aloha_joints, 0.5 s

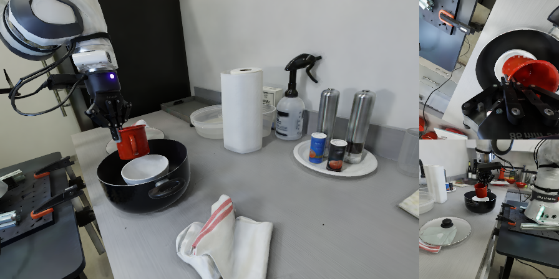R joints 9 -11 -26 -161 -38 146 77, 341 -123 180, -6 -23 -97, 87 47 -17, 4. Camera 250 -668 387, 51 74 -43, 79 -60 -9
[0.151, -0.194, -0.450, -2.813, -0.672, 2.556, 1.347, 0.04]

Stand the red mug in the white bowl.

[0.138, -0.154, -0.458, -2.782, -0.695, 2.585, 1.371, 0.00]
